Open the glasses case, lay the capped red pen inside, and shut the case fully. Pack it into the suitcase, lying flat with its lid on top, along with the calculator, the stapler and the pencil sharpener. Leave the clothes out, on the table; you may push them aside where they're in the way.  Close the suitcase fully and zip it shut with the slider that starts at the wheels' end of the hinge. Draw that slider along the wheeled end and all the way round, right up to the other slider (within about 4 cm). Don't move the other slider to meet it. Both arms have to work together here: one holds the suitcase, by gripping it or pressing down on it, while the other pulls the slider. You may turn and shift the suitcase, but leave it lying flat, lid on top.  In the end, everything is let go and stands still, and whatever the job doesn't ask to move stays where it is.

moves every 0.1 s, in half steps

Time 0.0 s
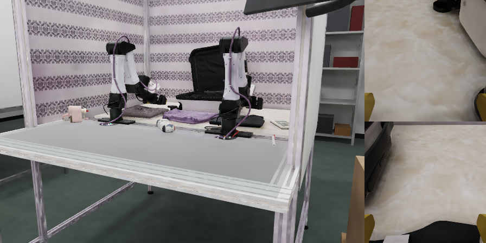C511 R596561652539541583591500458093 L469565714551542575583498444093

R512498484492496501500 L473488507496490503485
R525496469482492501500 L445476513493480505485
R535492456476488502500 L422462519491472506492
R522484474482486499500 L440460518496478503500
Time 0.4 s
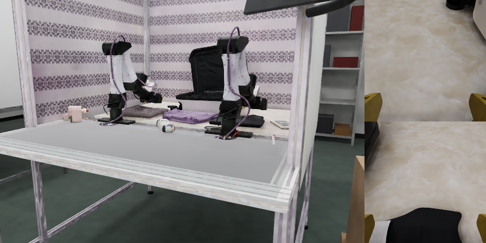C511 R601562646539548579590498457093 L461562715544546577587498451079

R515482479482480499500 L439464512493478505500
R514488475476478502500 L434466505489476506500
R527484465474478502500 L415454504489470506500
R518480477482482499500 L438456506494476503500
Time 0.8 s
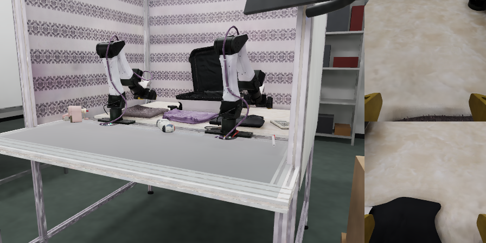C511 R606561640535557575592495461093 L451557715534550580592498461079

R510484476480478501500 L438464494492476503500
R511488468476476502500 L432472483487474504500
R526480459474478502500 L415462476487468504500
R516476473482480499500 L437462486492474503500
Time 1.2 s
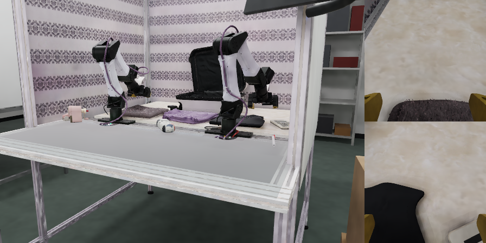C511 R610561635530565570594492467093 L442555713525554580596499471079

R511482470478478502500 L436468482492472501500
R514490459474476504500 L431478475486468500500
R523486456474478504500 L425472474488466500500
R528498449469476507500 L419464475491460497500
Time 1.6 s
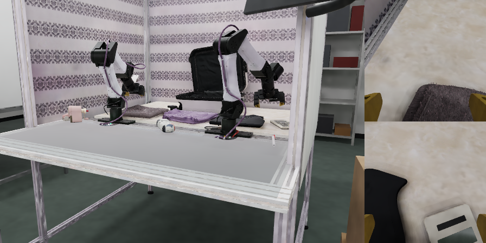C511 R617557629527573563596487474093 L431552709512559580599499486079

R523514442461472510500 L413470474489456498500
R512518451469476511500 L430478479489464498500
R512524449469474511500 L430480479489462498500
R513532445467474509500 L425478476491458495500
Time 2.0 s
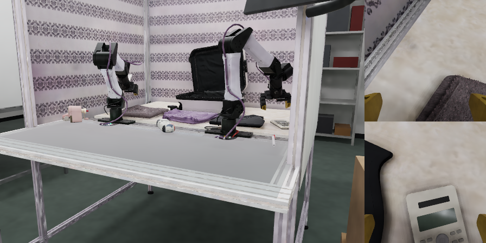C511 R622560621520583552598486484093 L420552705498565576600499504079

R527538441463474510500 L414474470491450495500
R530542436463476508500 L411470464493446495500
R530546434461476508500 L416470457493444495500
R529546432461478507500 L415474449493444495500
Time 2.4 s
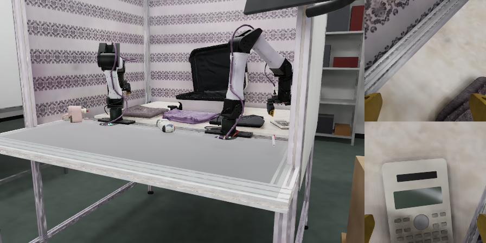C511 R629567613514591539599487496093 L407550700481569569596498529079

R516530449471482507500 L418474443493444495500
R503514467483488505500 L421474438493444495500
R493502481489492506500 L428472433493444495500
R492498489493494505500 L431472428493444495500
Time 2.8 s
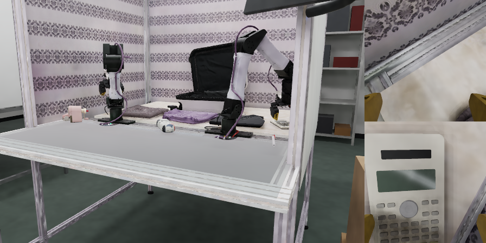C511 R632570609513594532599486502093 L396549692466573559585497553079

R492498491495496507500 L436472421493442497500
R492498491495496507500 L440472417491442497500
R493500493497498507500 L449474411494442499500
R493502493497500507500 L452476409494442499500
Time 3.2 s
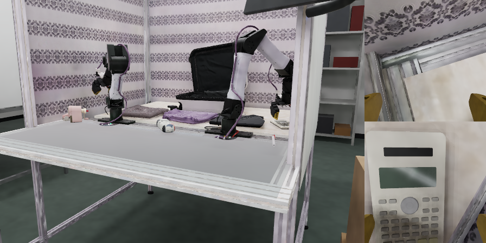C511 R631570608511594531599487504093 L387547681453577544568499574079

R493504495 L460480405494442499500
R498502498 L462482405496442499500
L466486406496442499500
L469488408498442498500
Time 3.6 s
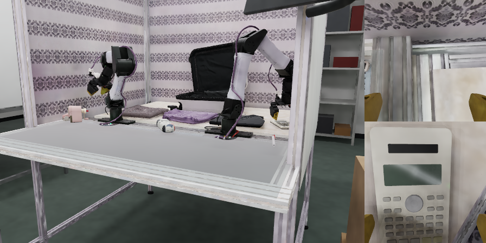C511 R631570607509595530599489504093 L382547670446579530549500587079

L473490409498442498500
L475490411498442498500
L479492412500442500500
L480494414500442500500
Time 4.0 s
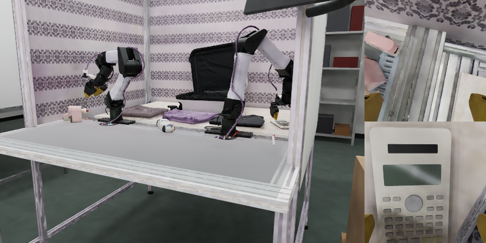C511 R631570607509595530599489504093 L378548657442581512519500598079

L481496412500442500500
L483500412498442498500
L486504413496446499500
L489508423495452497500
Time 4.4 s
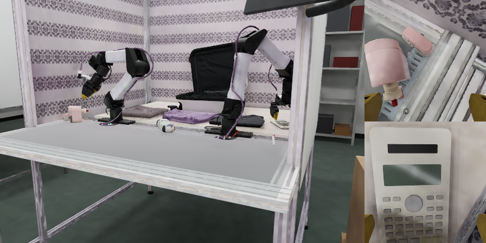C511 R631570607509595530599489504093 L374548646441581496491498600079

L494508436496462499500
L496514450495470497500
L495520460495476497500
L494520466496480499500
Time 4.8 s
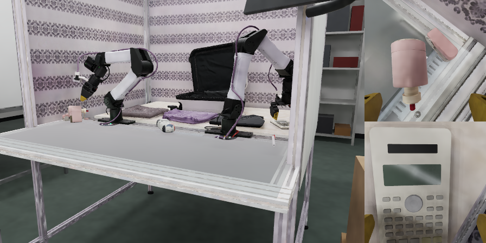C511 R631570607509595530599489504093 L373551639445582486476500597079

L491518473498482500500
L489512480498486502500
L487508482498486502500
L487508484498488502500
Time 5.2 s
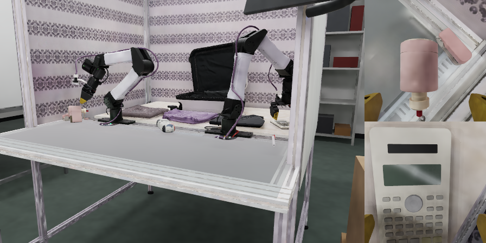C511 R631570607509595530599489504093 L372553636447583482469501595079

L487508484498488502500
L490506486500490502500
L492504489500492502500
L493500493
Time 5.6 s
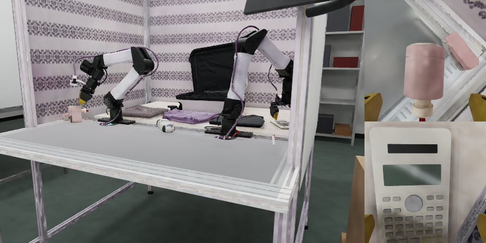C511 R631570607509595530599489504093 L371554634447583480465501594079

L495500497
hold
hold
hold
hold
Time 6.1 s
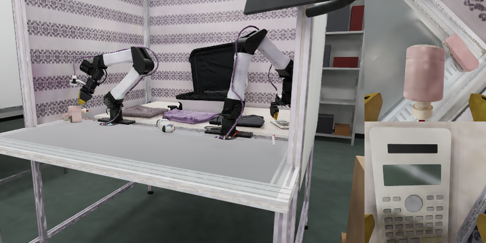C511 R631570607509595530599489504093 L370554634447582480464500593079

hold
hold
hold
R496502499499500504500 L485518492498506500500
R494504499497500507500 L471532484498510502500
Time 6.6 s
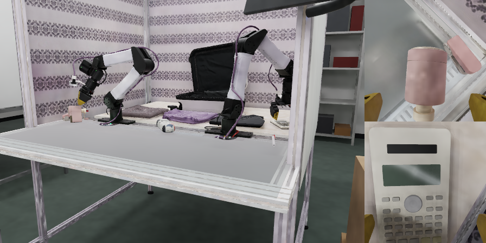C511 R631570608509595530599489504093 L369556632447582478463501593079

R494504499497500507500 L469534487500512500500
R488506498496500511500 L472530503503516504500
R481508497496500513500 L474522514503516506500
R481508497494500513500 L480524515503514506500
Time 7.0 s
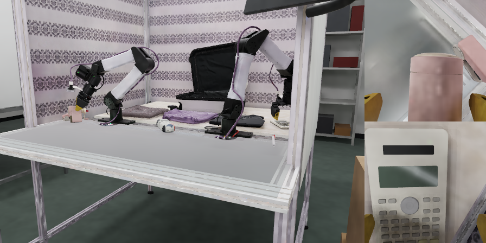C511 R632570608508595529600491504093 L367562630448583479466502594079

R479506495496500511500 L484514511503510506500
R481506497496500511500 L486510510503506506500
R481504497496500511500 L487508510503506506500
R482506499496500511500 L491512510503504504500
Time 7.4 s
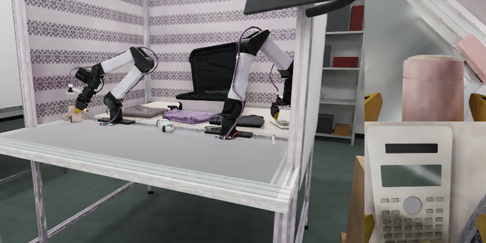C511 R631571608505596528600494504093 L366565630447582480468502595079

R479506497496500511500 L493514509503504504500
R479506497496500511500 L493514509
R480504499496500511500 L493512509503504504500
R482504499496500511500 L493504509503504504500
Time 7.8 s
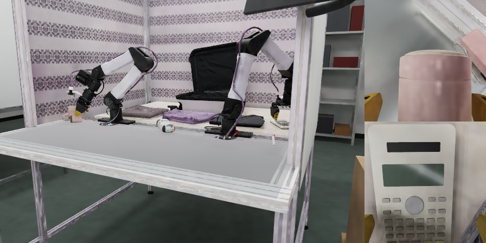C511 R631572607503596527600496503093 L366568630447582480468502595079

R482502499497500509500 L493498509503504504500
R482502499497498509500 L493496509
R484502499497498507500 L493496509
R488502500 L495496509
